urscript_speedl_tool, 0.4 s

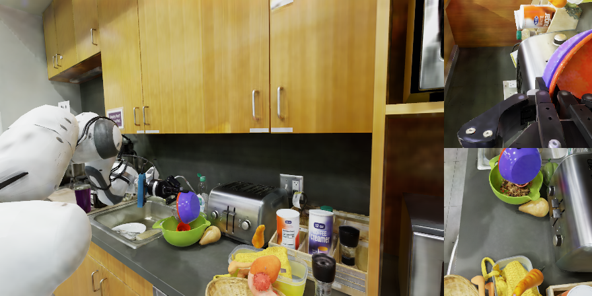R -163 271 911, 97 11 -24, -11 99 4, 7. Camera 489, 0 9 100, 100 3 0

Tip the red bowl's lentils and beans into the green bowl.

speedl(in_tool([0.000, 0.014, -0.026, 0.21, -0.15, 0.00]), a=5)
rq_move(255)
